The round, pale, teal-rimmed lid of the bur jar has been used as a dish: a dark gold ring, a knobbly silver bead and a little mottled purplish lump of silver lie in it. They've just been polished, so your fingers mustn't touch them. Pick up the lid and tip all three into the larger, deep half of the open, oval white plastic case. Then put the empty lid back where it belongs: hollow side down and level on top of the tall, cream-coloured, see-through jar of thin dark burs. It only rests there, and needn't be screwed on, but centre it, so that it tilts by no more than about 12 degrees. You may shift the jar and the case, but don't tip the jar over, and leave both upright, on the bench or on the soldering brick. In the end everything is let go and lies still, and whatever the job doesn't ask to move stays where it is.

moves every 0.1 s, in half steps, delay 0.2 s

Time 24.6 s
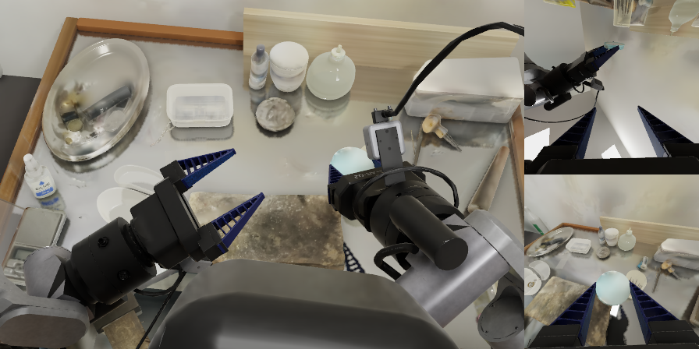C558 R539678372475549584596500528060e599670277 L503658353584474548455515588081e397636305

R500508500
R497502501 Le494506494
Le494506494
hold
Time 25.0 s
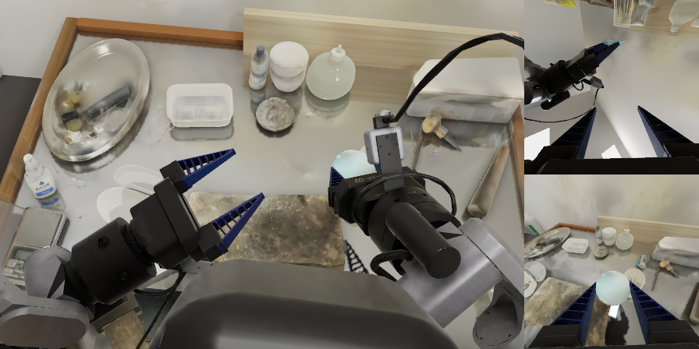C558 R540679372477548585597500526060e598671275 L503658353584474548455515588081e397636305

hold
hold
hold
hold
hold
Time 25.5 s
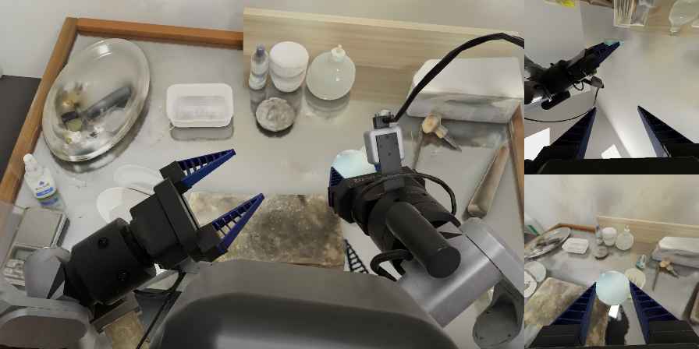C558 R540679372477548585597500526060e598671275 L503658353584474548455515588081e397637304

hold
R506502506
R511504512
R530510527
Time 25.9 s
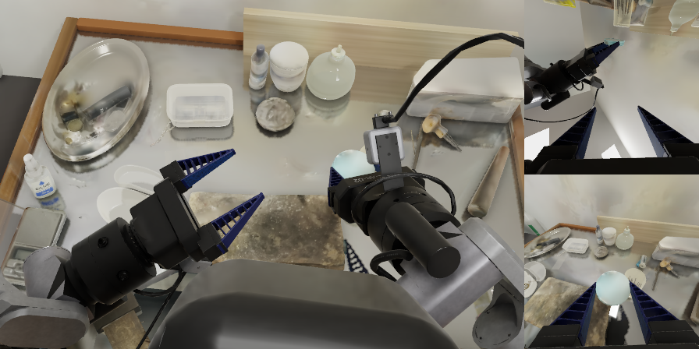C558 R539679372476548584596501527060e598671275 L503658353584474548455515588081e397637304

R539514538
R544518539
R538516533
R531512526
